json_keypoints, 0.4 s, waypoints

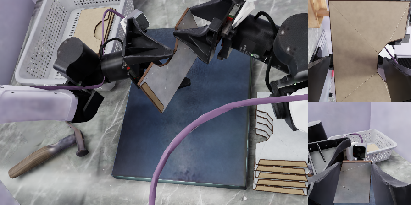R 362 -57 273, 40 88 26, 91 -41 -1, 49. L 315 -22 209, 17 -98 8, 7 9 99, 85. Camera -19 -189 717, 43 33 -84, 13 -95 -30
{"right": {"points": [313.8, -162.9, 241.9, 330.1, -43.2, 273.7, 393.3, -71.7, 272.8]}, "left": {"points": [294.7, 95.5, 199.1, 318.3, -17.6, 260.9, 310.9, -27.3, 156.4]}}

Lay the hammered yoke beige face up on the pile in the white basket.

{"right": {"points": [313.7, -162.8, 241.9, 349.2, -51.8, 273.5, 374.2, -63.1, 273.1]}, "left": {"points": [294.7, 95.5, 199.1, 316.2, -20.3, 231.8, 312.9, -24.6, 185.6]}}
